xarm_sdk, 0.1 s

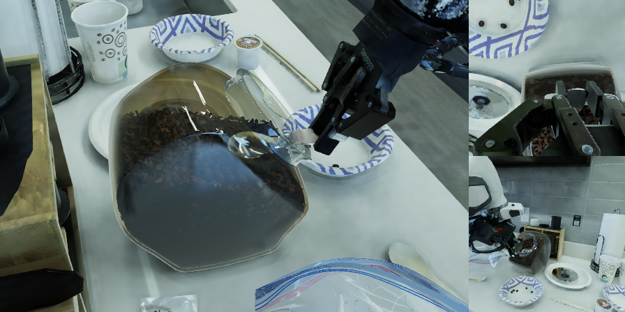R 521 115 120, 44 8 -90, -14 99 2, 29. Camera 590 610 503, 5 -76 -65, -100 -7 0
arm.set_servo_cartesian([520.8, 114.8, 119.5, 179.0, 26.4, -172.3])
arm.set_gripper_position(277)

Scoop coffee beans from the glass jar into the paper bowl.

arm.set_servo_cartesian([517.9, 115.0, 139.6, 179.9, 14.6, -169.9])
arm.set_gripper_position(3)
